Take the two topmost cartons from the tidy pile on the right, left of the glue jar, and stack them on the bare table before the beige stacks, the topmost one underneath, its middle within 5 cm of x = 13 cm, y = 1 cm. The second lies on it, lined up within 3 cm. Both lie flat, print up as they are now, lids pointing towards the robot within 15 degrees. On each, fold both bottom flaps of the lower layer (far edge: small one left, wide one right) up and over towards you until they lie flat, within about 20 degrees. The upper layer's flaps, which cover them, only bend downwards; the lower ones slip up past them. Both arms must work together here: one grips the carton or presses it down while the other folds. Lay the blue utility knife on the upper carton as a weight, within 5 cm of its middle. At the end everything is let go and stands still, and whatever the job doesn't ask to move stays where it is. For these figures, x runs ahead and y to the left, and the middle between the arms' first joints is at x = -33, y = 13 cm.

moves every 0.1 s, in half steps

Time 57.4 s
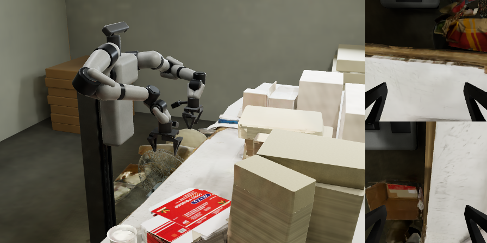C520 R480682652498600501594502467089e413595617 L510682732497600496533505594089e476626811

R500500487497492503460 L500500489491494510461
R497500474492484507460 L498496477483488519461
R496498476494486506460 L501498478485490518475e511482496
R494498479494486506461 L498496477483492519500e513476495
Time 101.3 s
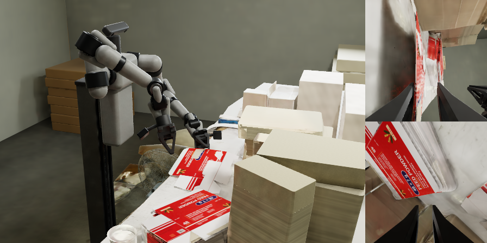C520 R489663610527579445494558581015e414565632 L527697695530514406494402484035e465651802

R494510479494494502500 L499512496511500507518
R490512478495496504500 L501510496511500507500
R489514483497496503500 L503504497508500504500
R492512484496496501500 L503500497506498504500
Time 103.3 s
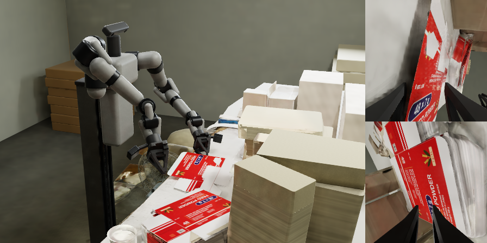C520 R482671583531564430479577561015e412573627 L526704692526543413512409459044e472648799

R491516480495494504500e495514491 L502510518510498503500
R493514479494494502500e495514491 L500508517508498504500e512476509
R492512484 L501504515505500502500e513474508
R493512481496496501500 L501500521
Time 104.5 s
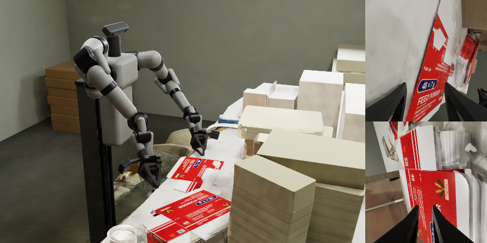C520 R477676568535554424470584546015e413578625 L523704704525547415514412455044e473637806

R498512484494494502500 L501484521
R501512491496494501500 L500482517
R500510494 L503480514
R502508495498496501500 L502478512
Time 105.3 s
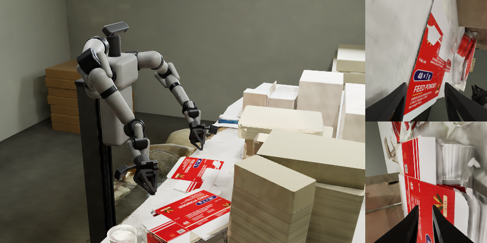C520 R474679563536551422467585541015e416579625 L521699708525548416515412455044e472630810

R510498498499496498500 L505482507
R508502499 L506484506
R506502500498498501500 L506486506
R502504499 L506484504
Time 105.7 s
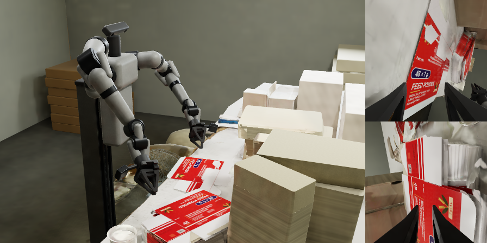C520 R475678562538550422468586539015e416579625 L521697709524548416515412455044e472627811

R503508503500496500500 L506484506
R501506497 L506484506
R501506497498498501500 L505484507
R499506498 L504484505
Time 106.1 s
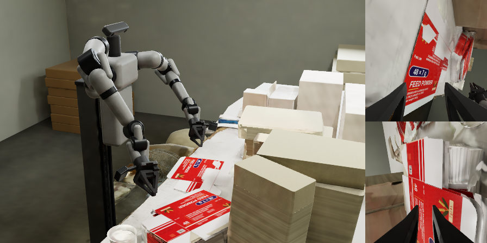C520 R475679560538549421467587538015e416580624 L521696710525548416515412455044e473625812

R502506499 L506484504
R502506499499496503500 L506484506e507474502
R503506503 L506486504e506476500
R505506507 L510490503
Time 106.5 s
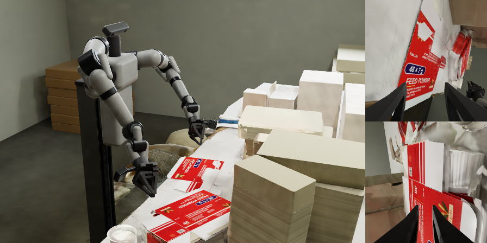C520 R474679559538548421466587536015e417580624 L520693710524547415514412455044e473622812

R506506506 L510496503
R505504507 L506500504
R504504505 L506498504
R501502502 L506498504
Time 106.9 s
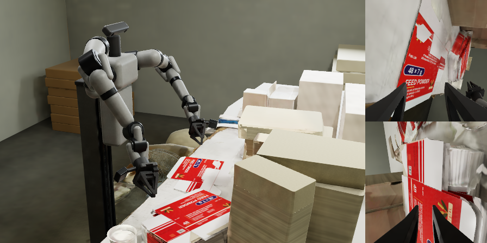C520 R475679560539548421465587536015e417581624 L521693710525547415514412455044e473622812

R503502503 L503500503
R501500502
hold
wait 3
R487508481490500489500
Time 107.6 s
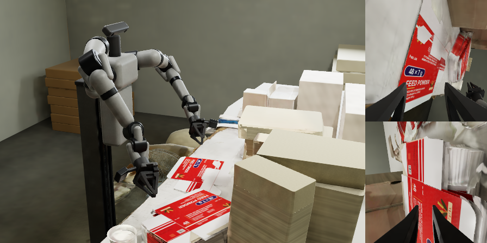C520 R475679560540547421467588535015e417581624 L521693710525547415514412455044e473621812

R474516463480500480500
R458526454478500480500
R456522454479502482500
R475512471484502486500
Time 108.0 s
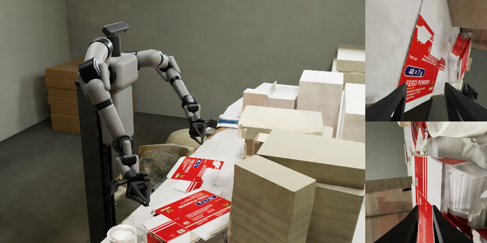C520 R469684552545530416478595522015e417588622 L521693710525547415514412455044e473621812

R488512479490500491500
R494512479490500491500
R492510477490500491500
R494512489495500493500
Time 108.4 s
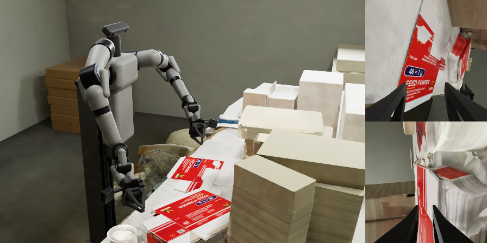C520 R465686548546523414483597517015e418593621 L521693710525547415514412455044e473621812

R504510494e518512502
R511506494e522512503
R510508498
R507506495
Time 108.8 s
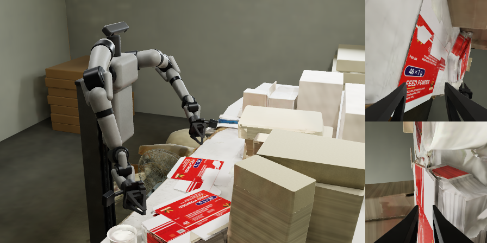C520 R467688548547521415484598516015e420595621 L521693710525547415514412455044e473621812

R502510495
R503512497
R506508498
R508502497
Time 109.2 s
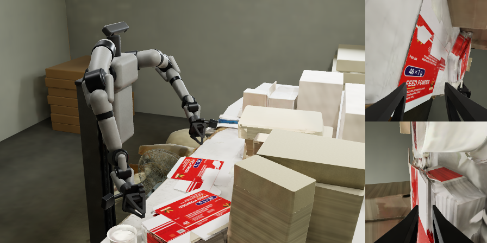C520 R466690547547522415483597516015e421597621 L521693710525547415514412455044e473621812

R506498498
R506496498
R506496498
R506496498
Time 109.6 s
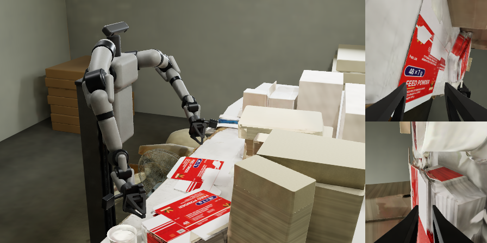C520 R467690547547521415484597516015e421597621 L521693710525547415514412455044e473621812

R504498499
hold
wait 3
R505504492
R512510485
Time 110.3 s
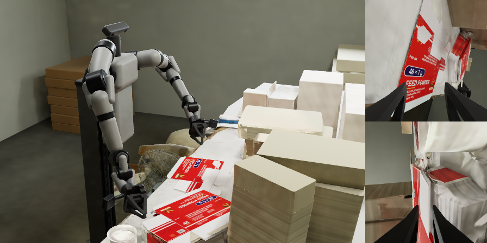C520 R468690545547520414485598514015e422598621 L521693710525547415514412455044e473621812

R516510486
R515510488
R508506493
R507504495
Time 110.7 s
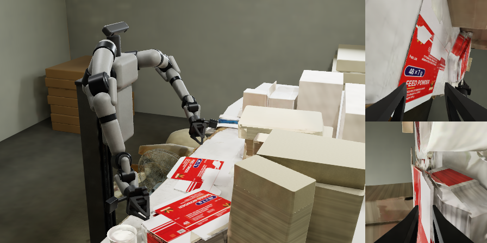C520 R470690542547519414485598514015e424600621 L521693710525547415514412455044e473621812

R507504495
R507498495
R506492498
R504488501
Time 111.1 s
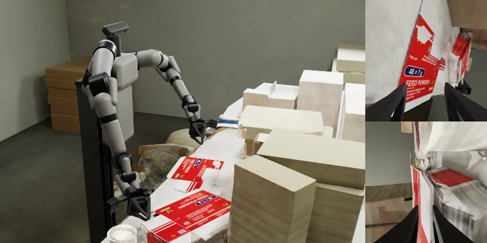C520 R471690542547520414485598515015e424600621 L521693710525547415514412455044e473621812

R502480499
R500486500501500502484
R494494496499500503484e505494502
R490502497499500504495
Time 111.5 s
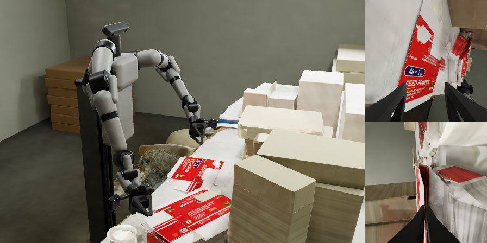C520 R473688542547520414486598515002e425598621 L521693710525547415514412455044e473621812

R493500498
hold
hold
hold
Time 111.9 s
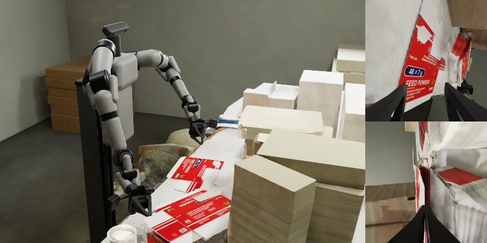C520 R472687541547520414485598514002e425598621 L521693710525547415514412455044e473621812

hold
hold
hold
hold
R500500500496500495499 L500498487498500501506
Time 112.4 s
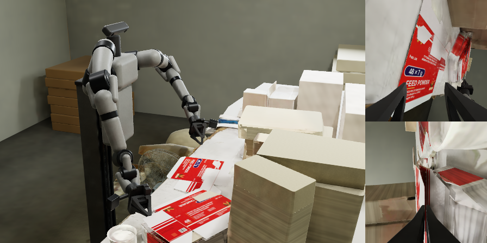C520 R472687542547520414485598514002e425598621 L521693710525547415514412455044e473621812

R499498503493500492499 L498498477496500499506
R499496503490500489499 L497500467496502499500
R496498501490500489499 L497502467496502499500
R496498501490500489499 L495504468496502501500
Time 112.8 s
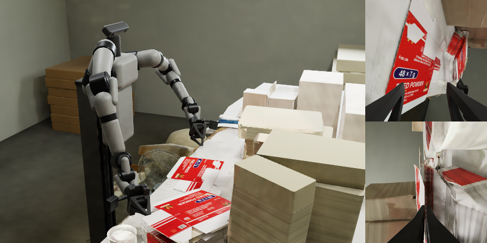C520 R471687542549513414489599508002e425600621 L521692705525543414513410459049e474625811

R498496501490500491499 L494506472496502501500
R495498504494502494499 L494506472496504501500
R493500509496502495499 L494506470
R490500512 L491506469498504501500
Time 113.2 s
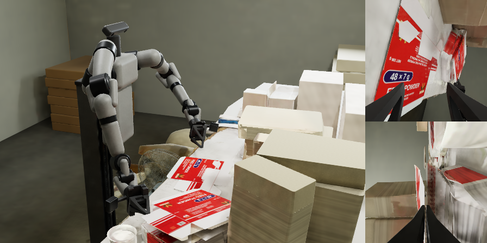C520 R471687543549507413493600504002e425601621 L521692700525541412512409461049e474630808

R487502511 L492502467496504499500
R484500508497502497499 L495504468496504501500
R481498505 L491504469496504501500
R479500506 L491504469496504501500
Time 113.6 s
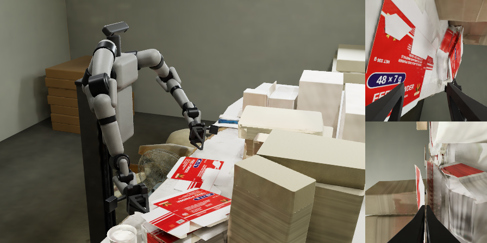C520 R470687547550506413495600504002e424601621 L520692693523537410511407465049e475636805

R479502507496500499499 L493502469496504501500
R480500509 L493504469496504501500
R480502509 L492502467
R480504509 L492502467496504499500
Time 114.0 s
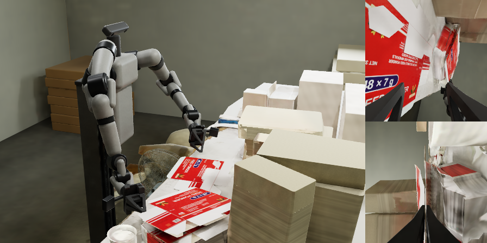C520 R467688549550505413495600503002e423600621 L520692688522535409511406467049e475639802

R481500507497502497499 L494502470
R486500503497502497521 L494502470496504499500
R491500499497502499521 L492500467496504499500
R493500498498502501516 L494500466496504499500
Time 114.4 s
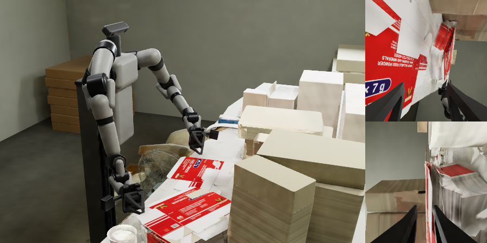C520 R466688550550504413496600502020e422600620 L519692682521532407510405470049e475644798

R493498498 L494498466494504500500
R495498498 L494500466494504502500
R495498498 L492498467496504499500
R492498503 L492496467496504499500
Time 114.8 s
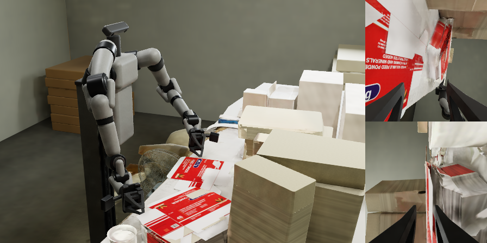C520 R466688550549503413497600502021e422600620 L518692676520529406509404473049e476648794

R488498509 L494498466496504499500
R488500513 L494500466496504499500
R487500511 L491498465494504500500
R491496510 L491496465494504500500
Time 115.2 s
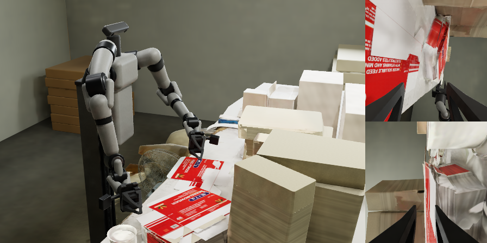C520 R463689553549504413496600502021e421600620 L518692670519526405509403476049e476651790

R491496510 L493498469494504500500
R497496516503502501500 L492496467494506500500
R502494518503502503500 L494498466494504500500
R509492520504502505500 L493496464493504498500
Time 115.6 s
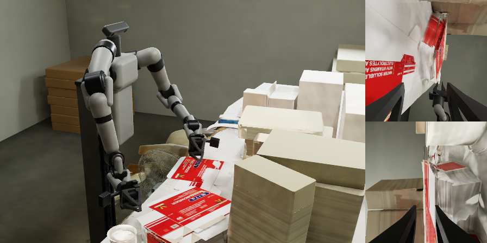C520 R463689556548506413495600504021e420598620 L517692665517522404508403479049e477653785

R507494521504504505500e487486498 L493496464493504498500
R508494523503504503500e484488497 L491496465496504499500
R507496519505502502500 L492496467496504499500
R507500521506502504500 L493496469494504500500
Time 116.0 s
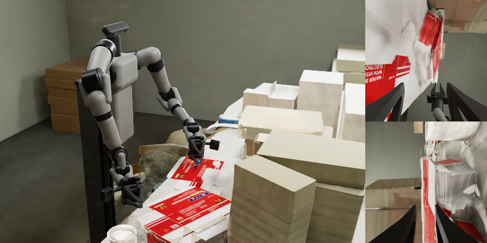C520 R463688561546509412492599506021e419596620 L517692659516519403507402482049e477656781

R514494521506504504500 L494498470494504500500
R518494525506504506500 L493498469496504499500
R520494527508504505500 L492494467496506499500
R522494526508504504500 L492494467494506500500
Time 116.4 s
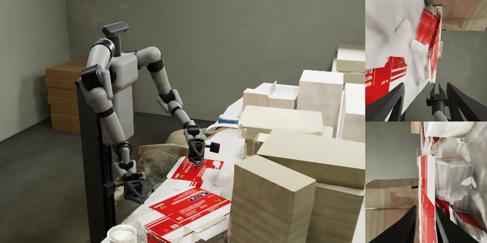C520 R464687565542514410488599509021e418593621 L516692654514516402507401484049e478657777

R525494527508502504500 L493496469494504500500
R524496525506502504500 L492498473
R524496525506502504500 L492496473496504499500
R525496527508502504500e495496498 L494496470496504499500
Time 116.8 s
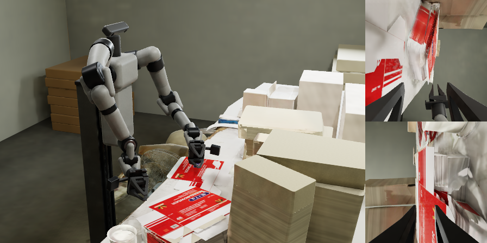C520 R467686570539519410484598514021e419591621 L516692649513513402507401487049e478658772

R527494528508502504500e495496498 L493496469496504499500
R522494526508504504500 L490494467494504500500
R507500525506504506500 L491494469494504500500
R514500527508502504500 L492496471496504499500
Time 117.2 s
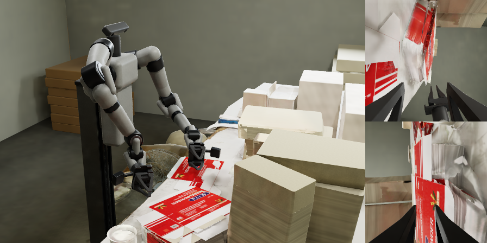C520 R469686575536524410481596518021e419590621 L515692644512510401507401490049e478659767

R521494522505502502500 L492496473496504499500
R520494514 L493496481
R521496516504500501500 L494496483
R516496515505502502500 L494498483497504499500
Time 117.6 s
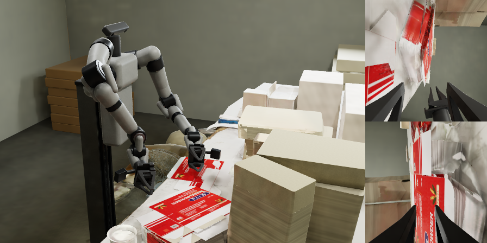C520 R471685577534527410480596521021e420590621 L515691641511509401506401492049e479660764

R520494520 L493498479
R520496520505500502500e499504498 L493496481496504499500
R517496517e499504496 L493496481
R511500513504502501500 L494496483
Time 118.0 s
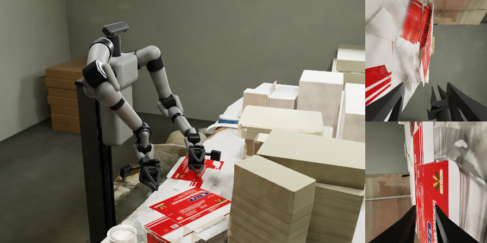C520 R475684581533529410479595523021e421590621 L515692638510507401506400494049e479660762

R499502509 L495496485
R504502511503502503500 L495496485497502499500
R509500512 L495498487
R512496510503500501500 L495498487498502501500
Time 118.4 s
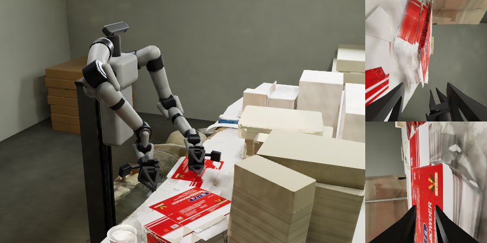C520 R473685582531531410477594525021e421590621 L514691636510506401505400495049e479660760

R514496514 L493498488
R516496514503500501500 L493498486496504501500
R517494513 L493498486
R517492511502500499500 L495496487
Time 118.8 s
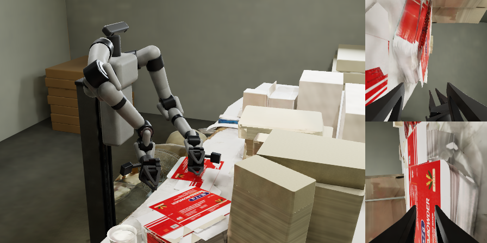C520 R474685584529533410476593527021e421590622 L514692635509505401506400496049e479660758

R515494512 L497494486
R517494511503500501500 L497496486497502499500
R517494511 L496498489
R516494509 L497496492
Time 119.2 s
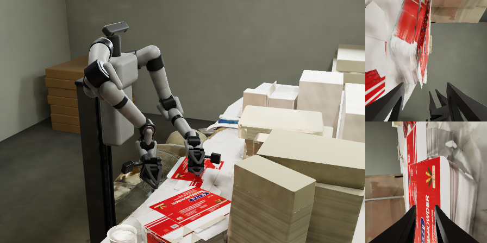C520 R475685585528535411475593528021e422589622 L514691633509504400506400497049e479660756

R511496507 L496496495
R510496505 L497498497
R510496503 L497498497
R510496503 L497498497
R510496503
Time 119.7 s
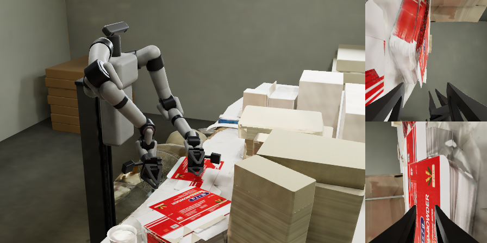C520 R475684586528535411475593528021e422589622 L513691632508504400505400497049e479660756

R510496503
R505498502
hold
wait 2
R500528500
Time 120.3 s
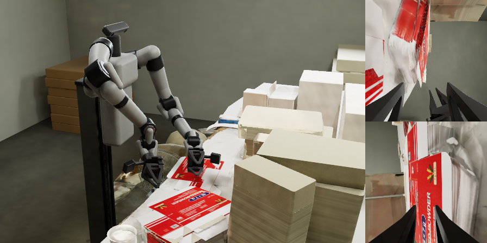C520 R476684586529535411475593528021e423589622 L513691632508504400505400497049e479660756

R501554502500496500500
R497562499
R496552495
R513528478
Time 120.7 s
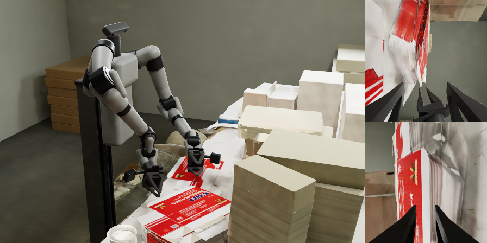C520 R477694585530535411474593527021e427595622 L513691632508504400505400497049e479660756

R530512466
R528486473
R514472486
R515456482
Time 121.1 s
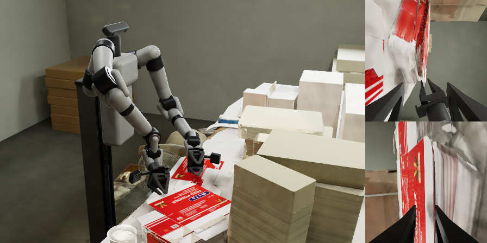C520 R483691581531535412475593528021e428595622 L513691632508504400505400497049e479660756

R521448469
R511460473499502498479
R501480485499502498479
R494490494500500500491
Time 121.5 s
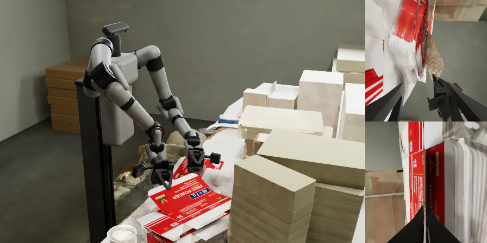C520 R486684578531534411476593527002e428591623 L513691632508504400505400497049e479660756

R492490496
R494490496
R492496495
R490502495
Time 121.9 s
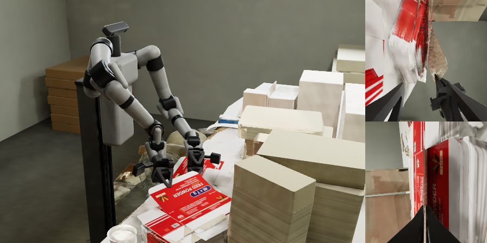C520 R487682578532534412476593528002e427590623 L513691632508504400505400497049e479660756

R490504495
R490502495
R490504495
R492504496
R497502497
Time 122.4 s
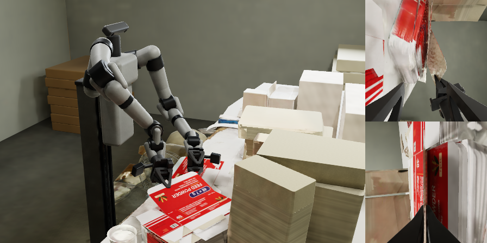C520 R486682578532534412476593528002e426590623 L513691632508504400505400497049e479660756

hold
hold
hold
R494496513
R492492524
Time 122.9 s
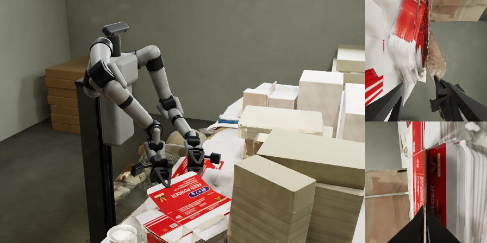C520 R485683579532535412475593528002e426589623 L513691632508504400505400497049e479660756

R489490540498494501499
R491488546497488499499
R487492552498482501499
R487492553497480499499
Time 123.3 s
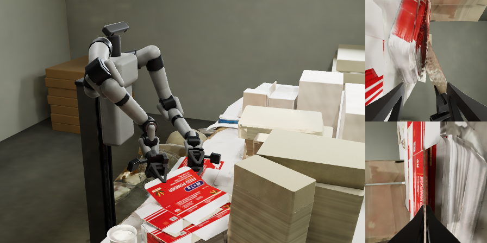C520 R481682589539536415471592526002e423587623 L513691632508504400505400497049e479660756

R491490550499482496499
R494490543499484496499
R497490533499486496499
R502492518499492496499
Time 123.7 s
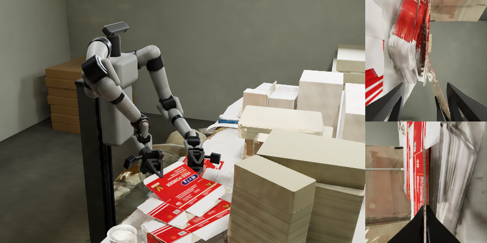C520 R479682597547537420468592523002e420585623 L513691632508504400505400497049e479660756

R503492514499494496499
R504490518497494497499
R500494519499494496499
R501494515499494496499e488504496
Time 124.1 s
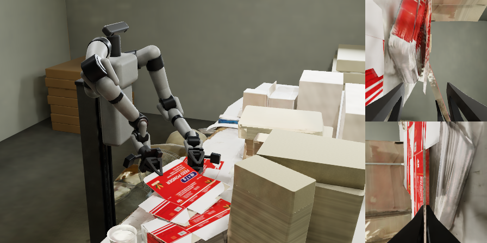C520 R478682601551536422468592522002e419585623 L513691632508504400505400497049e479660756

R500494511499494498499
R498498511
R500498513499496498499
R501496515
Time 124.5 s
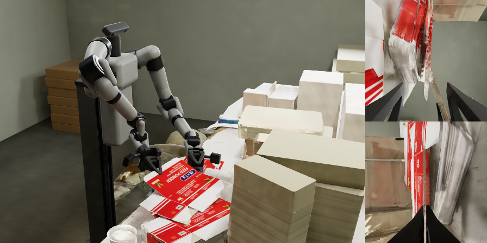C520 R478681603553536423468592521002e417585622 L513691632508504400505400497049e479660756

R502496510497496499499
R500498506
hold
R505496502
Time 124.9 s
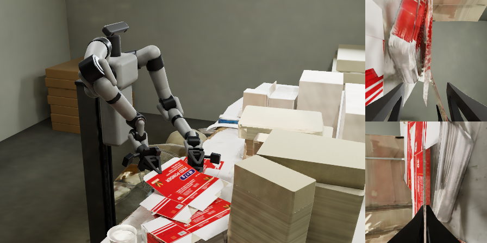C520 R477682604554536424468592520002e417585622 L513691632508504400505400497049e479660756

R505496502
R505496502
R503496501
hold
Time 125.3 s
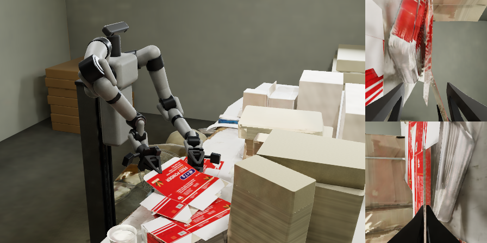C520 R478681604554535423468593520002e417585622 L513691632508504400505400497049e479660756

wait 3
L500498487500502500500
L498496477
L499488468497504499500
L500488477
